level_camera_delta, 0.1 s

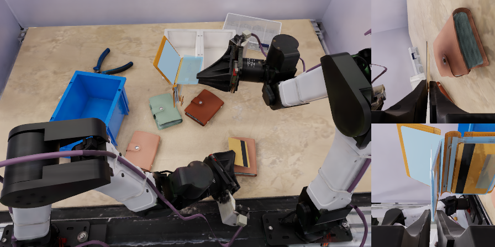R 40 501 446, -99 0 14, 0 100 -2, 6. L 116 632 292, 81 35 48, -30 94 -18, 1. Camera 702, 0 85 53, 100 0 0

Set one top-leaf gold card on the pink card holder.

R500500500500500500494 L495509504500501501499
